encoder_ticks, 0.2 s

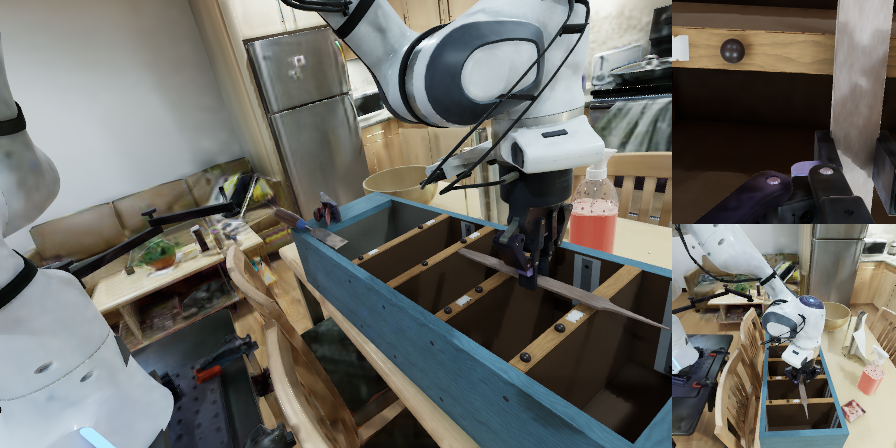R joints -21 26 -3 -118 0 143 67, 539 -235 188, -1 1 -100, 100 -2 -1, 21. Camera 164 -440 483, 42 82 -39, 81 -53 -24
1812,2343,2014,705,2044,3674,2805,21

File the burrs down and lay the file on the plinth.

1820,2308,2009,635,2047,3714,2833,0
